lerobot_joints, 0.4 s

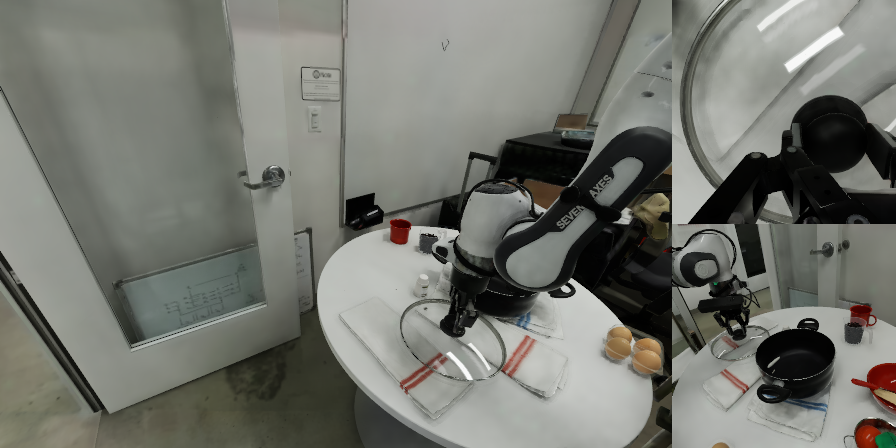R joints 17 52 0 -111 2 162 -30, 554 177 93, -2 1 -100, -71 70 2, 45. Camera 346 692 602, 71 -52 -47, -58 -81 2
{"j1.pos": 16.9, "j2.pos": 51.9, "j3.pos": 0.5, "j4.pos": -110.5, "j5.pos": 1.7, "j6.pos": 162.3, "j7.pos": -30.1, "grip.pos": 54}

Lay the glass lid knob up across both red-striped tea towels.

{"j1.pos": 17.7, "j2.pos": 55.8, "j3.pos": -0.4, "j4.pos": -107.2, "j5.pos": 1.7, "j6.pos": 163.4, "j7.pos": -28.8, "grip.pos": 6}
